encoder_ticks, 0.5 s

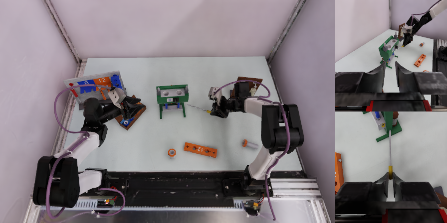R joints 3 101 53 -13 -45 -56, 358 -190 49, 30 72 -62, 93 -35 5, 12. L joints -4 67 25 41 54 1, 302 147 221, 53 -85 0, -85 -53 0, 28. Camera -179 16 960, 51 2 -86, 1 -100 -1
2080,3200,2646,1898,1537,1412,12,2001,2815,2332,2515,2658,2062,28

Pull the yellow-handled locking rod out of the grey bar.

2092,3248,2631,1929,1560,1425,0,2001,2815,2332,2515,2658,2062,28
